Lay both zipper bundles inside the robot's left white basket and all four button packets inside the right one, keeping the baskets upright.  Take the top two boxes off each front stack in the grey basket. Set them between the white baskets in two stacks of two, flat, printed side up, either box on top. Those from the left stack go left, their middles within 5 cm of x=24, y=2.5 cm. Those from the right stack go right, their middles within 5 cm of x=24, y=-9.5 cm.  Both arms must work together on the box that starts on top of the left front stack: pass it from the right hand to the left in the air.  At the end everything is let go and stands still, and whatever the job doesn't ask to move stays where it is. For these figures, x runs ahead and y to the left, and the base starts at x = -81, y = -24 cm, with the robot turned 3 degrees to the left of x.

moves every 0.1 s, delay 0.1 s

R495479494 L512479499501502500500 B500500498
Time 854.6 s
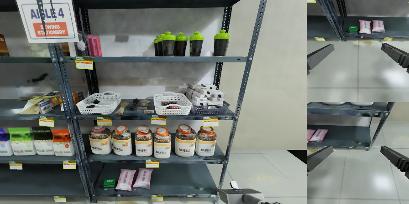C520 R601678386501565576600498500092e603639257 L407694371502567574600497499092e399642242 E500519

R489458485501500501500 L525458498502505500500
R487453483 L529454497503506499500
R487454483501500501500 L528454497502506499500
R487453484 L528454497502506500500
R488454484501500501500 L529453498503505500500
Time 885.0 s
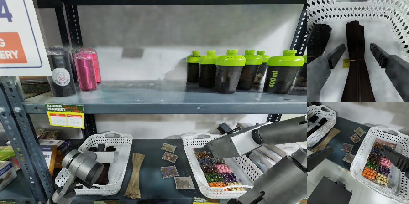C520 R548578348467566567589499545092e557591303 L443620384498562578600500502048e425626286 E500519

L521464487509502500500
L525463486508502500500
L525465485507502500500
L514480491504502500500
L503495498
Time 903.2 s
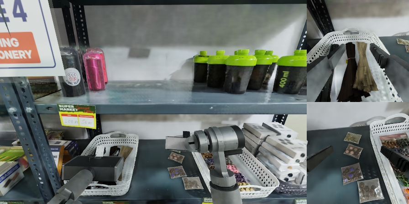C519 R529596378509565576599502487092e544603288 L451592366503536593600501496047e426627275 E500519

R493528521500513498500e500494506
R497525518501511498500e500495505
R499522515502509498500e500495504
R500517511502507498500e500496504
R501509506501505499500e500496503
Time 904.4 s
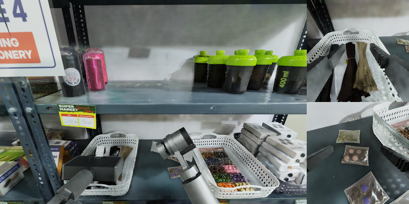C519 R526611389529562572593500463092e545600291 L451592366503536593600501496047e426627275 E500519

R500503501499500500500
R500503502
R500502501
R501502501499500501500
R501503502
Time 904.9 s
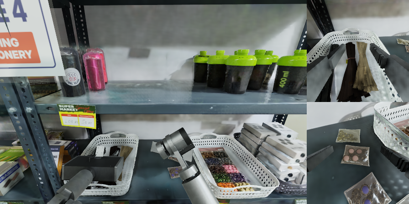C519 R526613390529563572593499463092e545600291 L451592366503536593600501496047e426627275 E500519

R500503502
R500504502499500500500
R500502501
R500502501
R500503501
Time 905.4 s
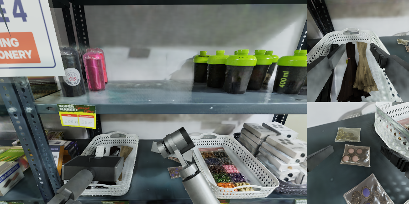C519 R527614391529564571593499463092e545600292 L451592366503536593600501496047e426627275 E500519

R500503501499500501500
R501503502e496497498
R501502502e495498497
R500503501499501500500
R500503501
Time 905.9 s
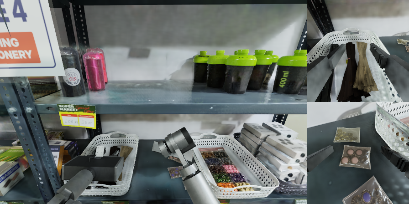C519 R527616392529565570592500462092e544599291 L451592366503536593600501496047e426627275 E500519

R500503501
R500503501
R500502501
R500502501499500500500
R500503501
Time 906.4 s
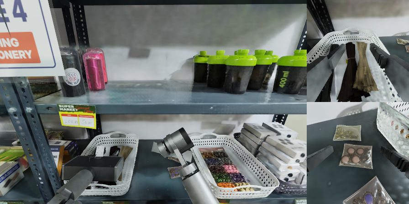C519 R527617392529566570592500462092e544599291 L451592366503536593600501496047e426627275 E500519

R500503501
R500503501
R500503500
R500503500
R500503501
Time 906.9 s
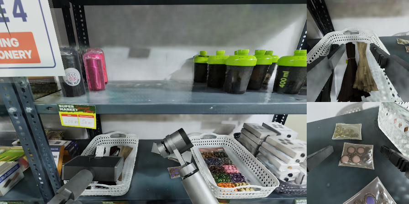C519 R527619393529566569592500462092e544599291 L451592366503536593600501496047e426627275 E500519

R501503501
R501504500
R500503500
R500502500
R500503500
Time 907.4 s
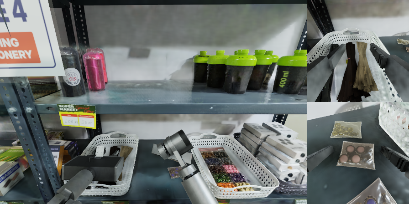C519 R527620393529566569592499462092e545600291 L451592366503536593600501496047e426627275 E500519

R500504501
R500504501
R501502500
R500502500
R500504500
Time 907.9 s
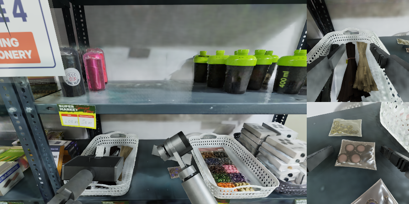C519 R527622393529566569592499462092e545600291 L451592366503536593600501496047e426627275 E500519

R500504500
R500500500
R500500500
R500501499
R500499499
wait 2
R500500499500500500460
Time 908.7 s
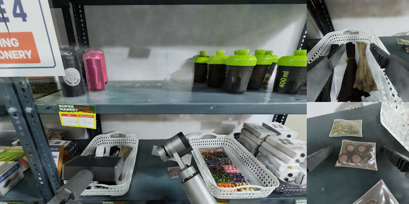C519 R527622394529565570592500462092e545601291 L451592366503536593600501496047e426627275 E500519

R500500499500500500460
R500500500500500500460
R500500500500500500460
R500500500500500500460
R500500500500500500460
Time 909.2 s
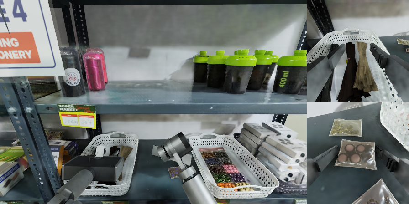C519 R527622393529565570592500462069e545601290 L451592366503536593600501496047e426627275 E500519

R498479494502497499490
R496459489505494499490
R498456489509491498490
R500458488511488497490
R517463495511491497490
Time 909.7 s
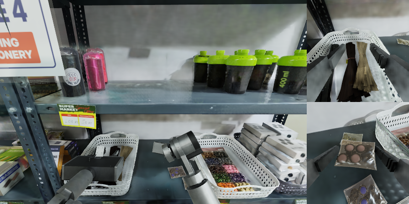C519 R526607389522558579596500473069e546604288 L451592366503536593600501496047e426627275 E500519

R532466502511496497490
R540469506511498498490
R541472508511498498490
R524485504506500499490
R506497501
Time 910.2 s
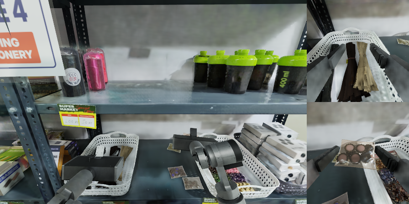C519 R543590390519540590598500480069e557613288 L451592366503536593600501496047e426627275 E500519

hold
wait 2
R507504502498500500490e503501500
R527516508494499500490e508502502
R549527514490499500490e515504502
R564533514488500502490e518504503
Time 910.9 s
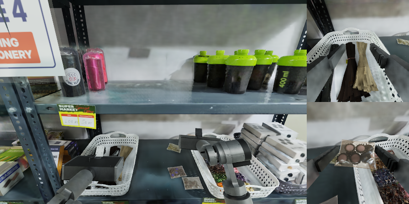C519 R552595393518546587598499481069e560614289 L451592366503536593600501496047e426627275 E500519

R566532511490499503490e520504503
R557526507493499503490e518504501
R537515503496500502490e511502501
R514505501e505501500
R502501500
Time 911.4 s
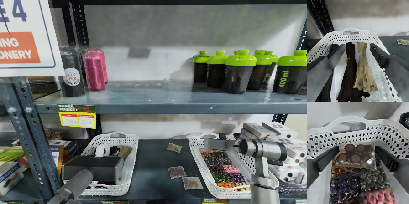C519 R579608397515558580598499482069e568615290 L451592366503536593600501496047e426627275 E500519

hold
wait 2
R500509500497500501490e500498502
R501526500490500502490e501494506
R500528499489500502490e501493508
R500512499495500501490e501496504
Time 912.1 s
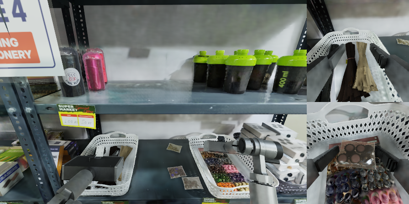C519 R578615397513566574598500482069e569615291 L451592366503536593600501496047e426627275 E500519

hold
hold
hold
hold
R500500500500500500523
R500500500500500500523
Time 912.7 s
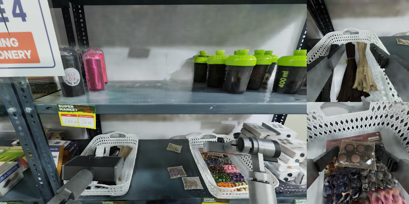C519 R578617397513568573598500482071e569614291 L451592366503536593600501496047e426627275 E500519

R500500500500500500518
R500499500500500500505
hold
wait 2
R499481498504500499500
R499462495509500498500
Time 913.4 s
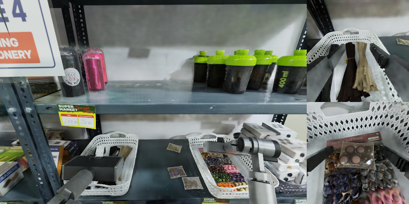C519 R579616397513567573598500482091e569614291 L451592366503536593600501496047e426627275 E500519

R494463494513499498500
R490469493516499498500
R478472488513497498500
R466471485509495499500
R461470484507494499500
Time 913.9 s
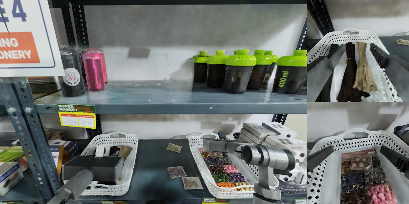C519 R572597392513547587599500486091e566618285 L451592366503536593600501496047e426627275 E500519

R460471483506494499500
R460472483505494500500
R460472483505494500500
R478483491503497500500
R495496498
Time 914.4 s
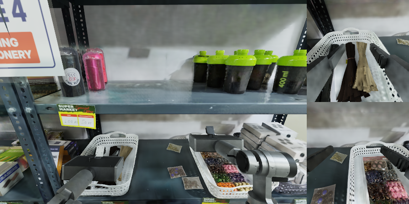C519 R551583384503538592600500496091e557616283 L451592366503536593600501496047e426627275 E500519

hold
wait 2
R488507497498498500500e502500501
R459527489491495502500e504500503
R438550476483493502500e505498506
R441563465479495499500e506498508
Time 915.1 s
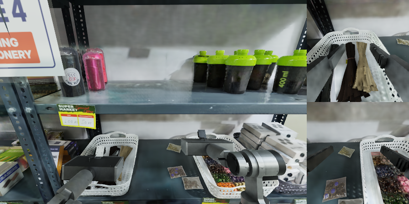C519 R539591379498547588600502501091e558616284 L451592366503536593600501496047e426627275 E500519

R460560464480499497500e507498508
R481540475487501496500e505498506
R495515490496500498500e502500502
hold
hold
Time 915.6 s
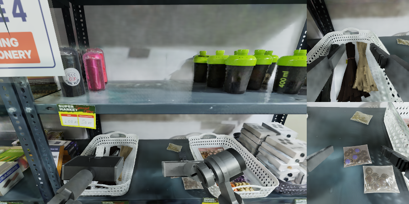C519 R524612367498566575600500503091e560616286 L451592366503536593600501496047e426627275 E500519

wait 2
R500504501500501500500
R499508503
R499508503500502499500
R500507502
R500507502500501500500
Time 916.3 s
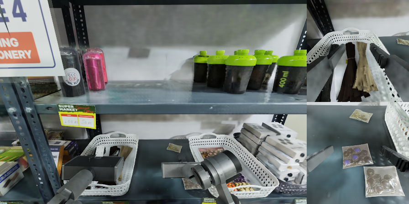C519 R523615368500566575600499501091e560617285 L451592366503536593600501496047e426627275 E500519

R500506502
R500505501500501500500
R500505501
R500505501500501500500
R500504501
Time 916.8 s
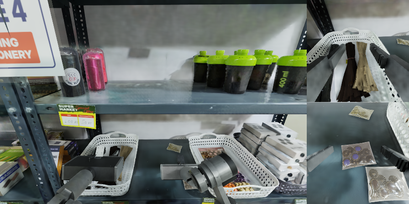C519 R523618369501566575600500499091e560618284 L451592366503536593600501496047e426627275 E500519

R499503501
R499503501500501500500
R500503501
R500504501
R500504501500501500500
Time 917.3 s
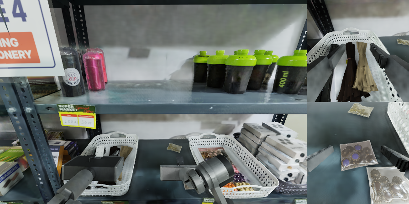C519 R523620370502566575600500498091e560618283 L451592366503536593600501496047e426627275 E500519

R500503501
R500503501
R500503501500501500500
R500503501
R500503501
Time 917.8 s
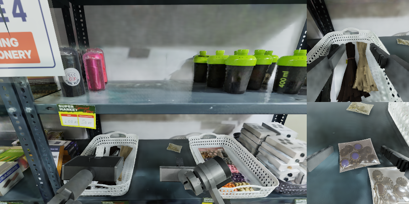C519 R523622370503566575600499496091e561619283 L451592366503536593600501496047e426627275 E500519

hold
hold
hold
hold
R500500500499500500460
R500500500500500500460
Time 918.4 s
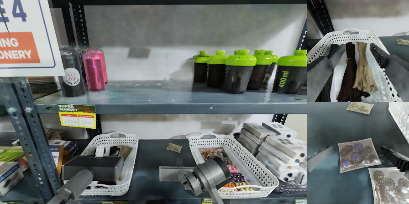C519 R523622370503566575600500496086e561619283 L451592366503536593600501496047e426627275 E500519

R500499500500500500460
R500500500500500500460
R500500500500500500460
R500499500500500500460
R500479494
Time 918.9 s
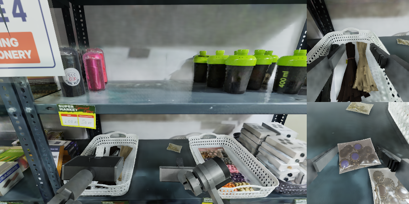C519 R523622371503566575600500496072e560618283 L451592366503536593600501496047e426627275 E500519

R499459488501501500490
R502453487504501501490
R506454487505500500490
R520461496508500500490
R532466505511500500490
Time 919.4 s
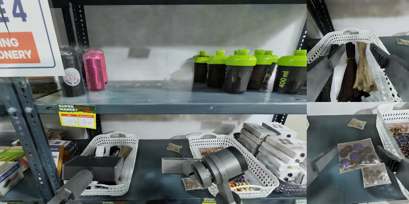C519 R526602365504562578600500495072e558613288 L451592366503536593600501496047e426627275 E500519

R539471509511500499490
R540473509511500500490
R540473510512500500490
R540473510512500499490
R523485505506501499490e512504499
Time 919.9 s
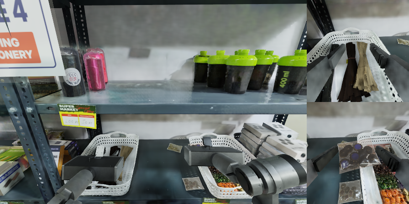C519 R546586369504544590600500495072e570615292 L451592366503536593600501496047e426627275 E500519

R505497501e499501497
hold
hold
hold
R508509504497500500490e506503498
R527536512489500499490e519508494
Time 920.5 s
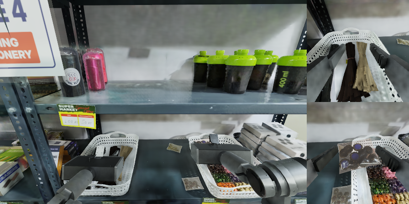C519 R551585370505541591600499495072e574617291 L451592366503536593600501496047e426627275 E500519

R548562516482500499490e533514490
R560570513480500501490e540515486
R556561506483500503490e537512485
R538539501490500502490e525508489
R515515499496500501490e510503495
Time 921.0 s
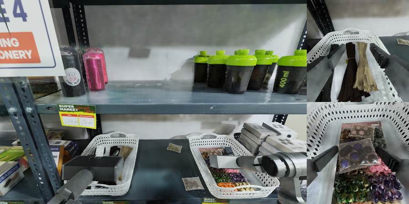C519 R576615376504566575600499495072e589622286 L451592366503536593600501496047e426627275 E500519

R502502500
hold
hold
hold
hold
R500500500500500500520
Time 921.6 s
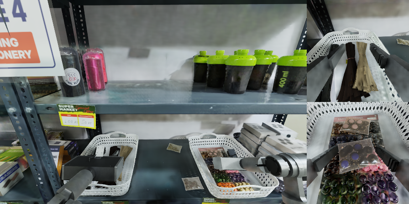C519 R578617376504568573600500495072e591623285 L451592366503536593600501496047e426627275 E500519

R500500500500500500520
R501500500500500500515
hold
hold
hold
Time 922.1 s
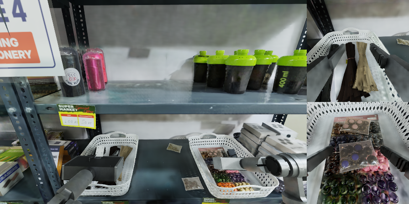C519 R578617376503568573600500495091e591622286 L451592366503536593600501496047e426627275 E500519

hold
R499479497503501499500
R498458494505501499500
R489455502509501499500
R481460510513502499500
R474467517513502499500
R470471523513503499500
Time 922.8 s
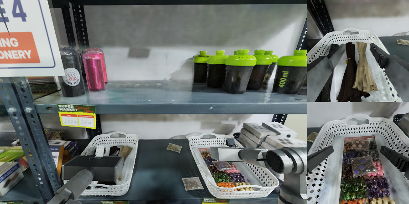C519 R572598378507556583600499493091e586618292 L451592366503536593600501496047e426627275 E500519

R469473525513504499500
R469473524512504498500
R469473524512503498500
R469473524513503499500
R482484513507502499500
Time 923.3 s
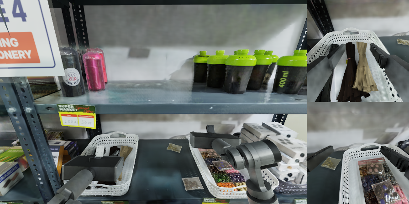C519 R555583391514534593599499485091e577614294 L451592366503536593600501496047e426627275 E500519

R495496503
hold
hold
hold
R496502501e500499501
R484508506498498501500e498496504
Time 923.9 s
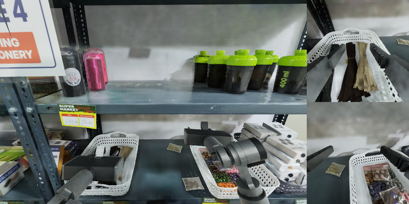C519 R552581393515530594599499485091e574613295 L451592366503536593600501496047e426627275 E500519

R471516513496497502500e495491507
R461522516495497502500e492487510
R457528517493497501500e491484512
R459533517493499501500e490481513
R466534516493501500500e490481513
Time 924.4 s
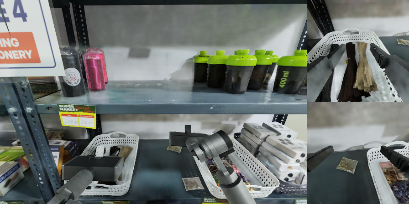C519 R534593401510540591599501488091e571607300 L451592366503536593600501496047e426627275 E500519

R475533515493502499500e490480512
R484530514495504500500e492482510
R492525512496505500500e493485508
R497517509498504499500e495488506
R500509505499502500500e498493503
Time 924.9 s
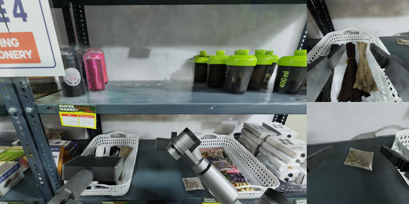C519 R525610409516549586598500482091e566598305 L451592366503536593600501496047e426627275 E500519

R500503502e499497501
hold
hold
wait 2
R502504502
R504507503
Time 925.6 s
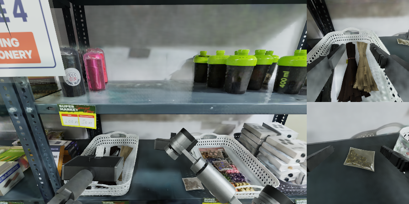C519 R524611410517549585598500481091e566597306 L451592366503536593600501496047e426627275 E500519

R504507504
R503508503e490509490
R503507503e488510488
R502507502
R501505501500501499500
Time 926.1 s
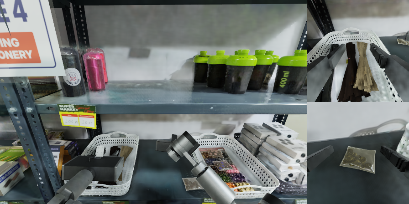C519 R526615411517549585598500481091e564601303 L451592366503536593600501496047e426627275 E500519

R501504501
R500504501e493506492
R501505501e491507491
R500506500
R500504501
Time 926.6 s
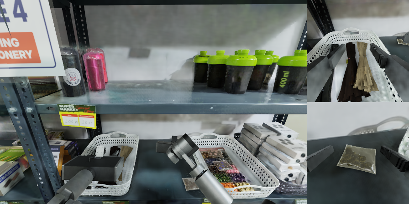C519 R527618412518549585598499480091e562602300 L451592366503536593600501496047e426627275 E500519

R500503501
R501503501
R501503501e493505492
R500504501e491505491
R499505500
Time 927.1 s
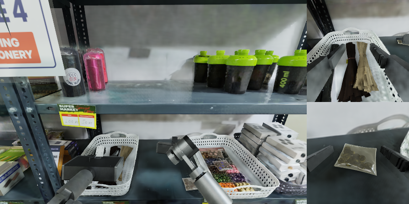C519 R527620413518549585598499480091e560603299 L451592366503536593600501496047e426627275 E500519

R500504500
R501503501
R501503501
R500503500e494503494
Re494502494
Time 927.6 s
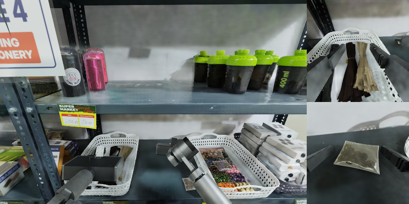C519 R527622413518549585598499480091e559604298 L451592366503536593600501496047e426627275 E500519

hold
hold
hold
R500500500500500500460
R500500500500500500460
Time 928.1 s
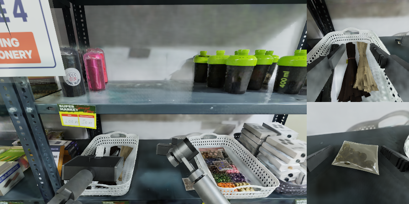C519 R527622413518549585598499480086e558605297 L451592366503536593600501496047e426627275 E500519

R500500500500500500460
R500500500500500500460
R500500500500500500460
R500500500500500500460
R499479494500499501490
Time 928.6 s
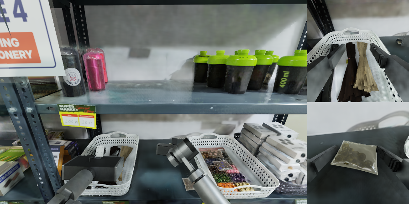C519 R527622413518549585598499480075e558605297 L451592366503536593600501496047e426627275 E500519

R497458488
R501453485501499500490
R505454483502498500490
R520462484506499500490e504512492
R533468485509500499490e512521487
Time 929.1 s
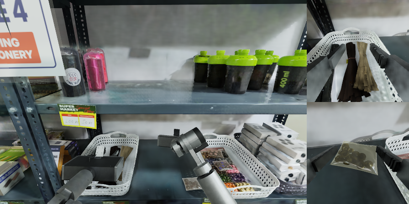C519 R529601406515546587599500483075e558604297 L451592366503536593600501496047e426627275 E500519

R538474485509501498490
R540474486510500498490
R523486493505500499490
R506498499
hold
